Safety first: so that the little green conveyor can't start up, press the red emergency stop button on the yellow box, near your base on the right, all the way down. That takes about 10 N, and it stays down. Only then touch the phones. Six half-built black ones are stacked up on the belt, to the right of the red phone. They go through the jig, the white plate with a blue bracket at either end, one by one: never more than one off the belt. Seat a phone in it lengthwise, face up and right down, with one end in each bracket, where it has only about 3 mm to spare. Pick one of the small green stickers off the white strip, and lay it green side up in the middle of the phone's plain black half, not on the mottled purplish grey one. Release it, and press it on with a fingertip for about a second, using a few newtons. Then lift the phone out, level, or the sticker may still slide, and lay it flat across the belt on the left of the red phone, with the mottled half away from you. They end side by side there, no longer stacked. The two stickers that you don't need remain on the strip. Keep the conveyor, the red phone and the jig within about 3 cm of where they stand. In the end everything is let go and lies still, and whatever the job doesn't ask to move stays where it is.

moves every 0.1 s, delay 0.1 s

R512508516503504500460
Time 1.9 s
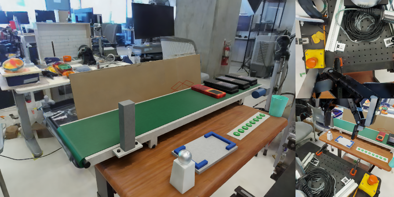C522 R602507313511597479417497444088e647410225

R524515532506508501460
R535522545508512501460
R542526550508514501460
R544528552507514501460
R543528553507513501460
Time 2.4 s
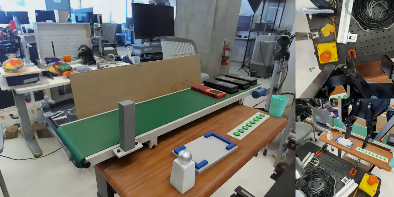C522 R612513328506599488410500455046e643407229

R542532552507513502460
R541535551507513502465
R533545541507514502475
R526555531507514502485
R517552518505509500495
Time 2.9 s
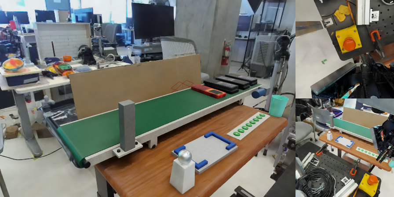C522 R624527345499600499404499473000e637402242

R510544507502506499500
R505527503500503499500
R503513503
R503504503
R502500503
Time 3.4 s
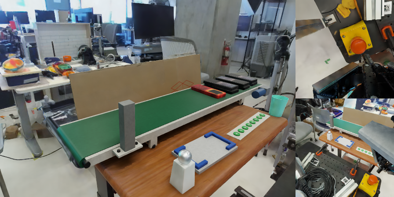C522 R626538346500600500403500476001e634400254

R502499503
R501499502
R501499502
hold
hold
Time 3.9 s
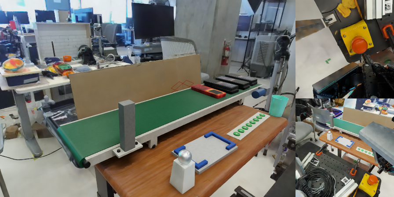C522 R627538346499600500403500477001e634399255

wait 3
R501513498
R502524495
R503528494
R502532493
R501530494
